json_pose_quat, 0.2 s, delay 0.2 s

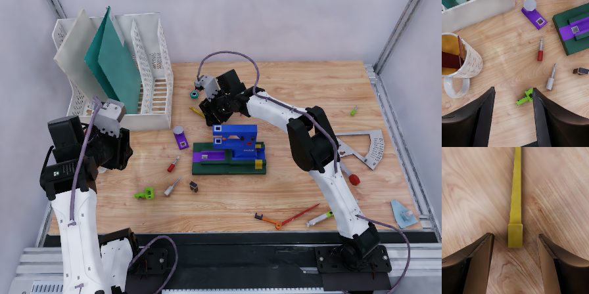R 483 80 27, 39 58 -71, 83 -56 -1, 47. L 229 302 239, 78 -26 -57, -34 -94 -4, 37. Camera -200 51 920, 53 0 -85, -1 -100 -1
{"right": {"position": [0.483, 0.080, 0.027], "rotation": [0.182, -0.819, -0.431, -0.333], "gripper": 0.047}, "left": {"position": [0.229, 0.302, 0.239], "rotation": [0.062, 0.871, -0.160, 0.459], "gripper": 0.037}}

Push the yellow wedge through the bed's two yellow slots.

{"right": {"position": [0.482, 0.078, 0.021], "rotation": [0.180, -0.822, -0.432, -0.324]}, "left": {"gripper": 0.036}}
